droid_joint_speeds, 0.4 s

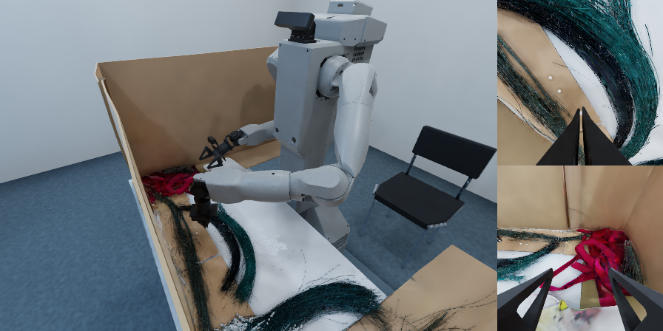R joints 31 -3 -2 125 -4 -26 1, 444 -246 133, 93 1 -37, 1 -100 0, 89. L joints 54 32 -74 -80 -26 14 79, 607 76 65, -1 -2 -100, -84 55 0, 4. Camera 850 728 821, -47 -68 -56, -82 57 0

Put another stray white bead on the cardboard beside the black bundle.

[0.00, 0.00, 0.00, 0.00, 0.00, 0.00, 0.00, 0.01, -0.01, -0.19, -0.03, 0.39, -0.02, -0.17, -0.14, 1.00]
